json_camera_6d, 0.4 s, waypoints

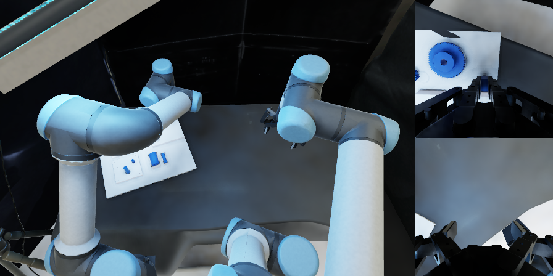R 229 1 796, 0 54 84, 80 51 -32, 85. L -173 -118 1201, 0 55 84, 92 -32 21, 11. Camera 982, 0 -55 -84
{"right": {"position": [0.229, 0.001, 0.796], "rotation": [0.606, -0.671, 0.427, 0.795, 0.513, -0.323], "gripper": 0.085}, "left": {"position": [-0.173, -0.118, 1.201], "rotation": [-0.382, -0.774, 0.505, 0.924, -0.317, 0.212], "gripper": 0.011}}

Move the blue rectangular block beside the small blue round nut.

{"right": {"position": [0.229, 0.001, 0.796], "rotation": [0.606, -0.671, 0.427, 0.795, 0.513, -0.323], "gripper": 0.085}, "left": {"position": [-0.216, -0.104, 1.152], "rotation": [-0.373, -0.758, 0.535, 0.928, -0.313, 0.203], "gripper": 0.000}}
